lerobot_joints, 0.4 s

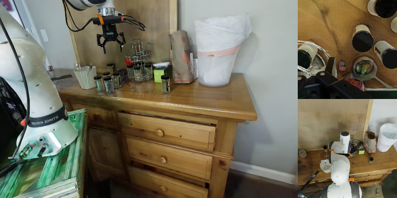R joints 7 -21 36 -137 12 116 -42, 310 308 206, -4 -3 -100, -98 22 3, 87. Camera 228 -595 325, 25 86 -44, 94 -32 -10
{"j1.pos": 6.7, "j2.pos": -20.5, "j3.pos": 35.9, "j4.pos": -136.5, "j5.pos": 11.9, "j6.pos": 116.0, "j7.pos": -41.9, "grip.pos": 100}

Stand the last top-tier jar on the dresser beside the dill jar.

{"j1.pos": 7.7, "j2.pos": -21.4, "j3.pos": 34.5, "j4.pos": -137.2, "j5.pos": 14.1, "j6.pos": 115.4, "j7.pos": -44.7, "grip.pos": 100}
